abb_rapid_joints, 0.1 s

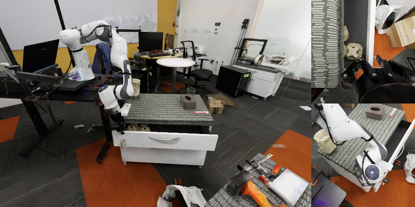R joints -5 76 -29 -98 102 148 60, 451 -334 -45, 25 4 -97, 15 -99 0, 46. Camera 817 -1062 598, -15 87 -47, 99 17 0
MoveAbsJ [-5.3,75.6,-28.8,-97.6,102.4,148.0,60.4], vmax, fine, tool0;
g_MoveTo 45.9;

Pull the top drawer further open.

MoveAbsJ [-6.6,78.6,-27.8,-94.5,105.2,148.8,59.6], vmax, fine, tool0;
g_MoveTo 46.1;
